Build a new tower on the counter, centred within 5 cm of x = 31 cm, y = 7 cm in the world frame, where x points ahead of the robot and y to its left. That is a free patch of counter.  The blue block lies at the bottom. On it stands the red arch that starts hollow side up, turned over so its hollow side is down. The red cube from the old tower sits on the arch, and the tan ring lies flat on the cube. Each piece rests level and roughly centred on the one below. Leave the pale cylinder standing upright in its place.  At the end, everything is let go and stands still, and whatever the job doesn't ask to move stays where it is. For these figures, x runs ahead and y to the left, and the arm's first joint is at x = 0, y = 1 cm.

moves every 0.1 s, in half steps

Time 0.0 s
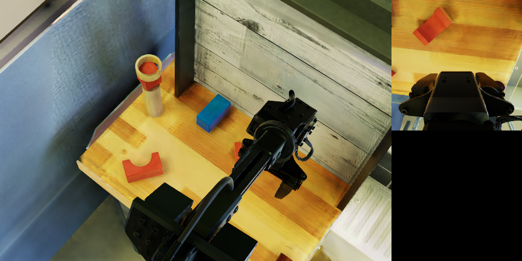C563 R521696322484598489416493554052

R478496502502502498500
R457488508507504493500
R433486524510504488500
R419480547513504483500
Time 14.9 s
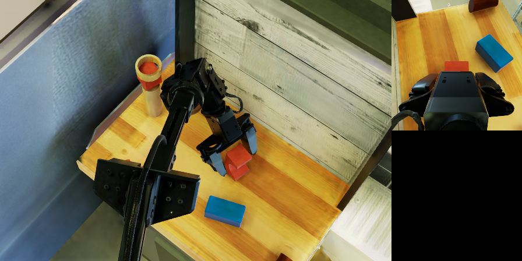C563 R513708335538577448580500560051

hold
hold
hold
R500500500498500500460
R500498500500500500460
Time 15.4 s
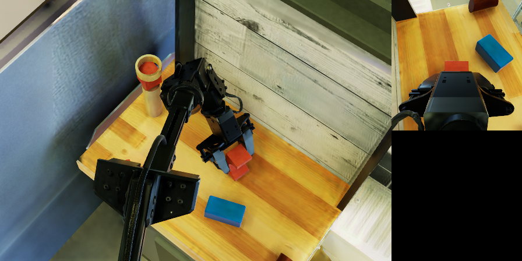C563 R513708335539577449580500560034

R500500498500500500462
R500500500500500500471
R500500500500502500472
R500500500500500500472
R503480493499502504490
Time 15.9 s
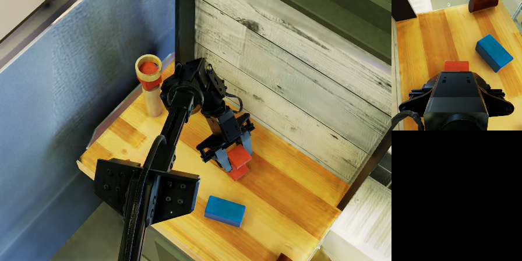C563 R513708335539577449580500560030

R506456489497504507490
R503446483511498527490
R501446480522490545490
R503454471533486559490
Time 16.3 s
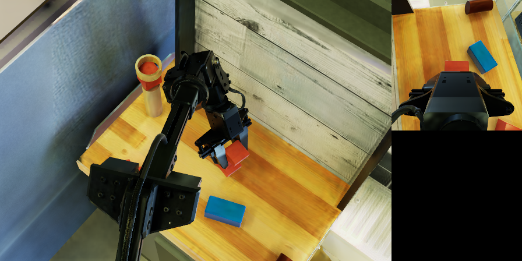C563 R510699333524587457574513566030

R510460464540486566490
R511468458544486567490
R515474457546488567490
R515482457550488564490
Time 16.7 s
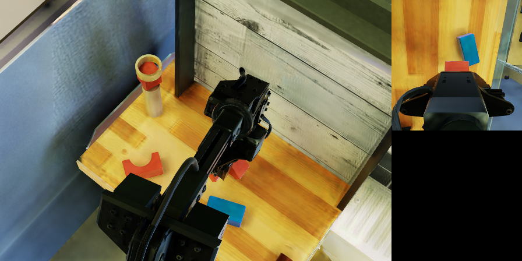C563 R507695327480597484551524583030

R517490456551490562490
R514500451551492562490
R512510449552492564490
R512520453546496557490
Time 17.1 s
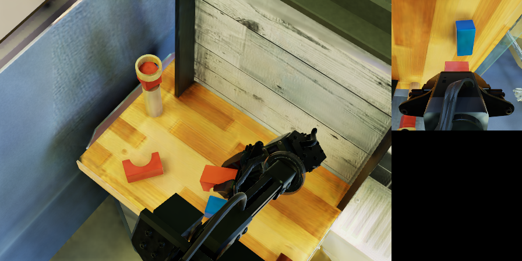C563 R507694321441579513531507595030

R511526458541500550490
R511538470521504529490
R509546480506506513490
R505530491503504506490
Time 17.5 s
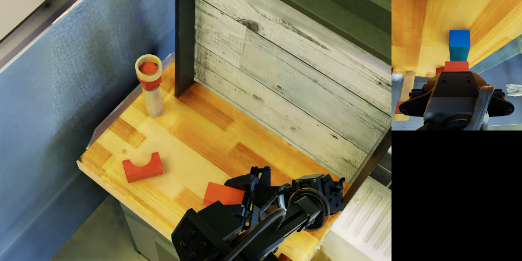C563 R507700317427565522529499596030

R501514494
R503506495
R503504495
R503504495
R504504497
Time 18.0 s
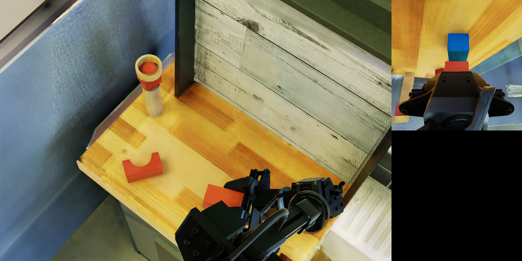C563 R507700316427564523529499596030

R504502497
R502504498
hold
hold
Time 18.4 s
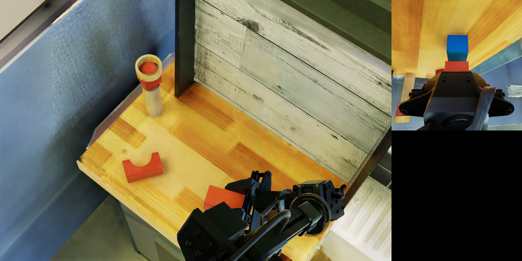C563 R507701316427564524530499595030

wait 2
R505506503502500498490
R509512507503500495490
R507514505
R507514503
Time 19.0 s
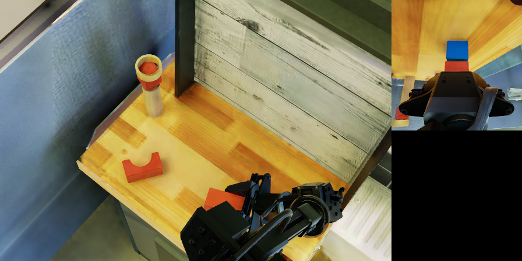C563 R508703316427565524530499595030

R505506503
R505502503
R505500505502500500524
R505500505502500500523
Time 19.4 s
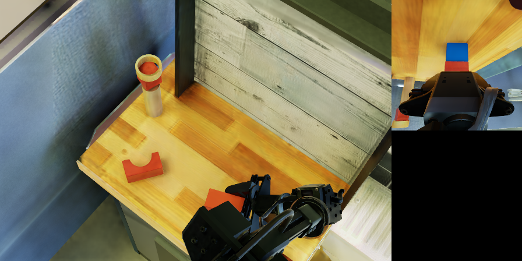C563 R507704316427564524530499595040

R505500503500500498520
R505498503
R505498503
R505498503
R505498503
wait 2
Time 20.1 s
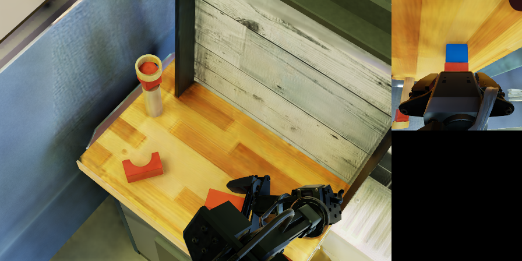C563 R507704316427564524530499595051

hold
hold
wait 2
R497476494
R492450487496498501500
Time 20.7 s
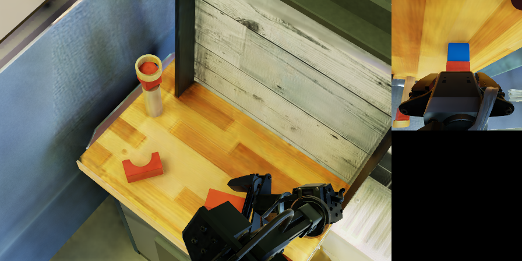C563 R508704316427564524530498595051

R471420487504488487500
R451404484511480472500
R431402486519470456500
R416406494521462446500
